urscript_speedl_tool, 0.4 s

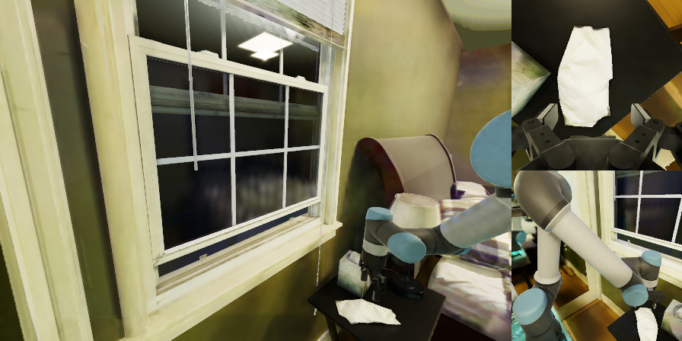R 416 567 646, 0 100 0, -6 0 -100, 85. Camera 718, 0 20 98, 100 0 0

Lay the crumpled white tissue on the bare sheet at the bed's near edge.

speedl(in_tool([0.043, 0.037, 0.084, 0.00, 0.00, 0.02]), a=5)
rq_move(84)
